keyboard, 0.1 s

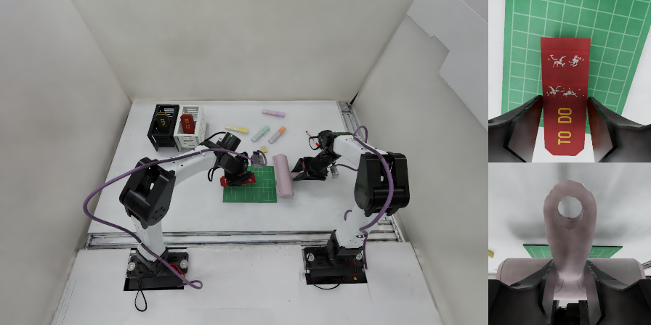R 216 796 425, -34 94 -3, 6 -1 -100, 29. L -15 800 416, 53 84 8, 17 -1 -99, 49. Camera 852, 0 85 52, 100 0 0

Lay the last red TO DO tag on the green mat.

R> x29 L> d4 f4 w1 e1 x11
